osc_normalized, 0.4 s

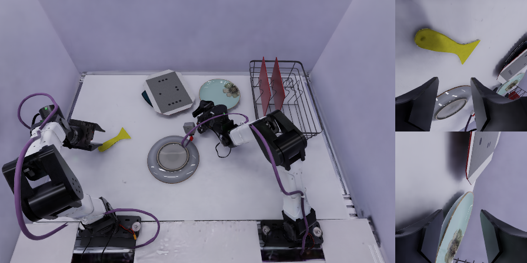R 489 0 44, 70 60 -40, 29 26 92, 50. L 302 394 90, 48 -8 -87, 86 -15 49, 44. Camera -129 14 855, 52 1 -85, 3 -100 1

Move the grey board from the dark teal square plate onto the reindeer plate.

[-0.001, 0.001, -0.076, -0.001, 0.005, 0.002, -0.12, 0.000, 0.000, 0.000, 0.000, 0.000, 0.000, 0.00]
